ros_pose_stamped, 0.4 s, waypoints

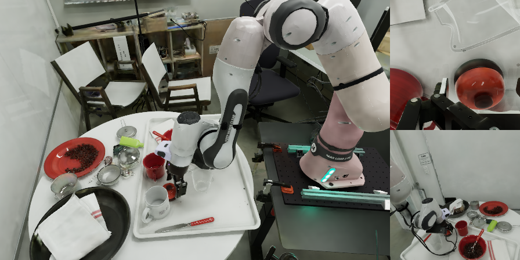R 569 91 33, 21 12 -97, -50 87 0, 83. Camera 444 570 778, 6 -74 -67, -100 -8 0
pose: {position: {x: 0.5692, y: 0.0909, z: 0.0333}, orientation: {x: -0.258, y: 0.959, z: 0.032, w: 0.117}}
gripper: {position: 0.0828}

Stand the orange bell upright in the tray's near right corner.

pose: {position: {x: 0.5791, y: 0.0952, z: 0.0228}, orientation: {x: -0.259, y: 0.957, z: 0.031, w: 0.125}}
gripper: {position: 0.0826}
